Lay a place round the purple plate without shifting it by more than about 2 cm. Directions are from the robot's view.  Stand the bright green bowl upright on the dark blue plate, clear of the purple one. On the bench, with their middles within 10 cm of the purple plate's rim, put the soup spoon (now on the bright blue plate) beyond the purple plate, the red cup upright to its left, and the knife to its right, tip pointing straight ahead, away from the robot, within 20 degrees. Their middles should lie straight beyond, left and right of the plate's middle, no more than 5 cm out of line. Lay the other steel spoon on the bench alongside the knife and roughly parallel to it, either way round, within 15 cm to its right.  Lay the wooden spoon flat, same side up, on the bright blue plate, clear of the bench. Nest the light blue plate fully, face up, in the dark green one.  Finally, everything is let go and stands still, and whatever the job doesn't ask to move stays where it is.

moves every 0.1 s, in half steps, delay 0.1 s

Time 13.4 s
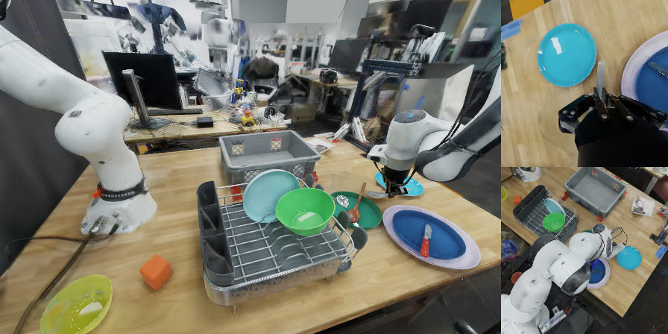C533 R636626401531594516500517401015e636477320

R498512511504492499490
R497508510504492499490
R497504510504494499490
R497504510504494499490
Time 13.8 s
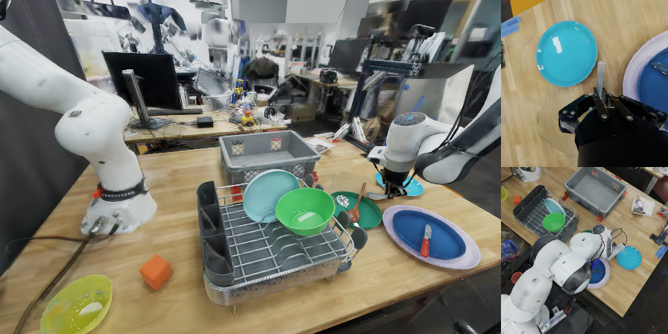C533 R636627401531594517501517401015e636478320

R497504510504494499490
R498504507
R498504504
hold
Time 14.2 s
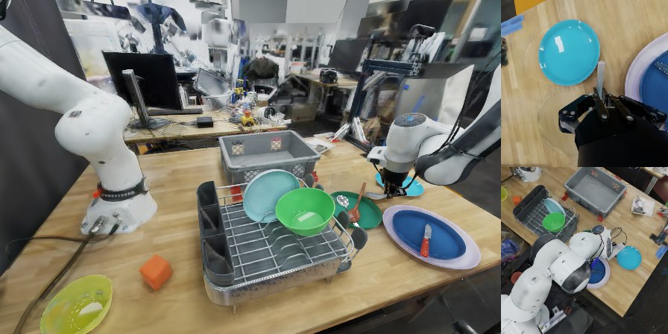C533 R636627402531593519504518402015e635478320

hold
hold
hold
hold
